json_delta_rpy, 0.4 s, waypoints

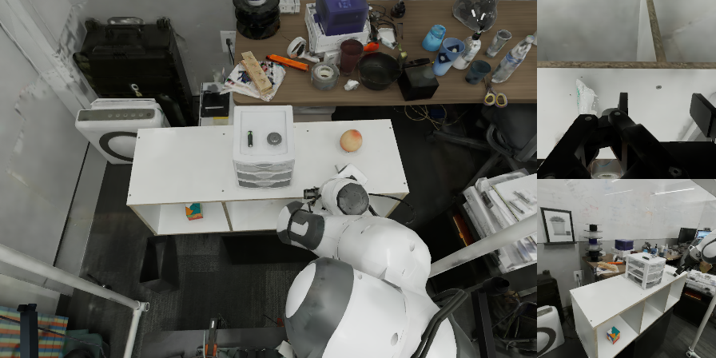R 572 -185 362, 46 2 -89, -5 100 0, 62. Camera 128 -20 1315, 46 0 -89, 0 -100 0

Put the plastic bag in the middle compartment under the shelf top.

{"arm": {"position": {"x": 33.5, "y": -74.0, "z": 12.6}, "rotation": {"roll": 0.5, "pitch": -4.4, "yaw": 1.3}}}
